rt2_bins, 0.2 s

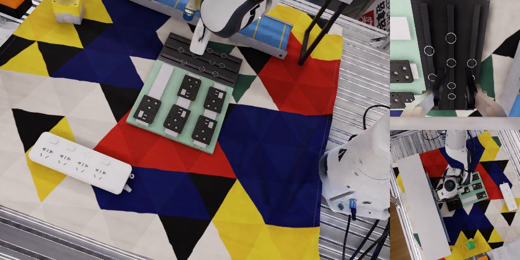R 454 -223 49, 0 0 -100, 1 -100 0, 28. Camera 399 423 743, -1 -49 -87, -94 -30 18

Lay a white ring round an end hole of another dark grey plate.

0 138 129 127 128 128 128 169
